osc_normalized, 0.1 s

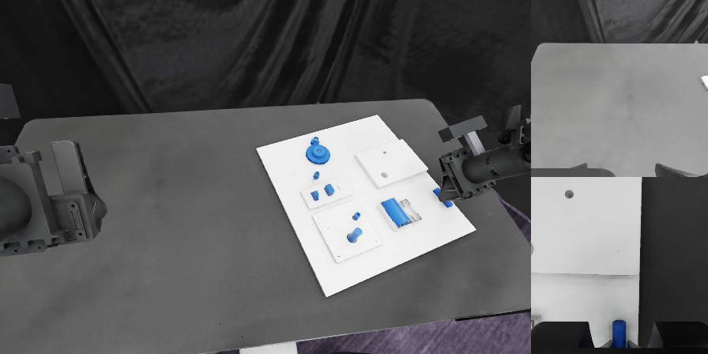R 365 -447 22, 35 8 -93, 22 -97 0, 16. L 330 246 232, 73 -1 -68, -3 -100 -1, 74. Camera 157 40 536, 53 -13 -84, -17 -98 4

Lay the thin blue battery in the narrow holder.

[-0.001, 0.001, 0.017, 0.002, 0.007, -0.002, 1.00, 0.000, 0.000, 0.000, 0.000, 0.000, 0.000, -0.99]
